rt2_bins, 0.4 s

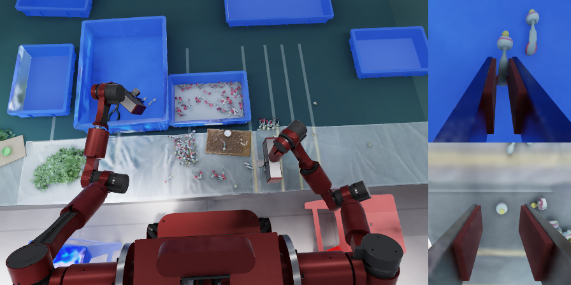R 374 -250 41, 0 0 -100, 100 1 0, 30. L 705 282 32, 31 -31 -90, -71 -71 0, 9. Camera 53 -10 1284, 34 -2 -94, -5 -100 1

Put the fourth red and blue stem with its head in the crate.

0 128 128 127 128 128 128 171 126 129 124 128 129 128 255
